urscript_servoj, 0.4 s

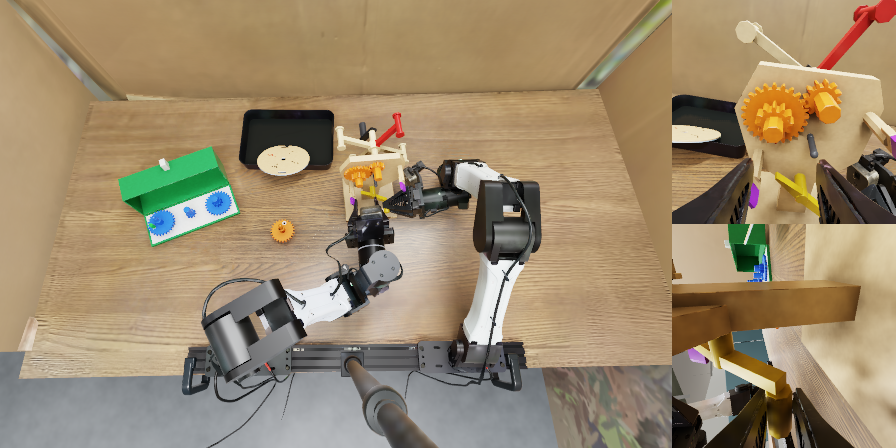R joints -1 134 84 -64 -76 -24, 367 -94 64, -7 97 -23, 1 -23 -97, 15. L joints -62 103 43 54 -65 -13, 323 -29 188, 100 6 -5, 6 -99 12, 39. Camera 33 34 893, 33 1 -94, -1 -100 -1
servoj([-0.0257, 2.3404, 1.4657, -1.1108, -1.3276, -0.4135]) # right
rq_move(213) # right
servoj([-1.0790, 1.7972, 0.7468, 0.9393, -1.1355, -0.2292]) # left
rq_move(143) # left

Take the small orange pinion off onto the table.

rq_move(255) # right
servoj([-1.1264, 1.8677, 0.8502, 1.0251, -1.2037, -0.2234]) # left
rq_move(140) # left
